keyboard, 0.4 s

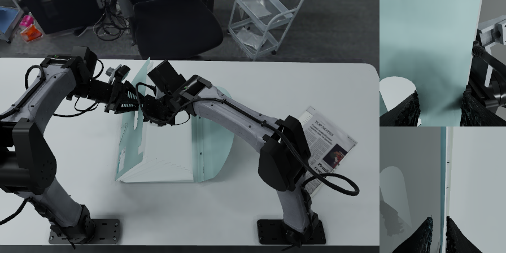R -125 667 342, -65 76 0, 76 65 1, 17. L -132 612 371, 88 48 -3, 48 -88 1, 42. Camera 809, 2 90 44, 100 -2 0

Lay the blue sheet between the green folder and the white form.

R> a1 r1 x12 L> a1 r1 w1 x42
